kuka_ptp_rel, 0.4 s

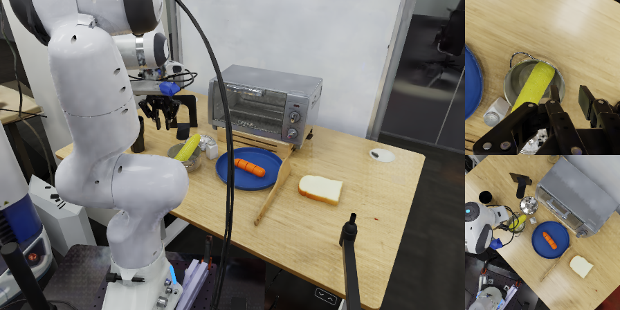R joints 2 -8 7 -138 -2 129 12, 458 64 183, -4 -3 -100, 5 100 -4, 29. Camera -505 -272 736, 82 9 -56, 11 -99 0

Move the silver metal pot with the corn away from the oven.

PTP_REL {A1 -0.32, A2 4.94, A3 -0.09, A4 1.20, A5 -0.02, A6 4.84, A7 2.32}
GRIP(28.5)
